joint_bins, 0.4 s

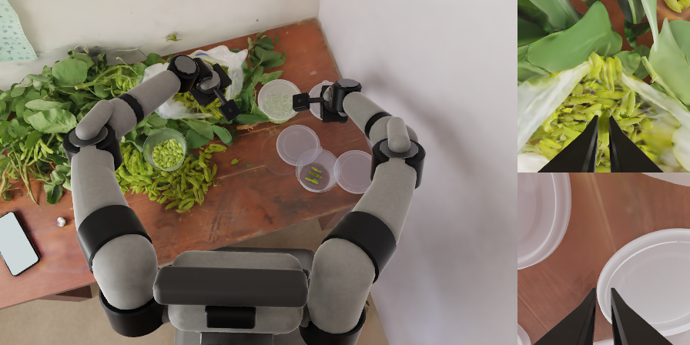R joints -59 25 -83 -53 6 17 -51, 500 -221 14, 0 0 -100, 100 0 0, 14. L joints -60 22 -73 -64 -31 -11 -62, 523 108 74, 9 6 -99, -64 77 -1, 10. Camera -27 -28 1186, 29 0 -96, 3 -100 1

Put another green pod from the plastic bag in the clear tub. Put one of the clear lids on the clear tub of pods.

126 128 128 126 129 131 127 0 121 134 127 114 142 139 120 23
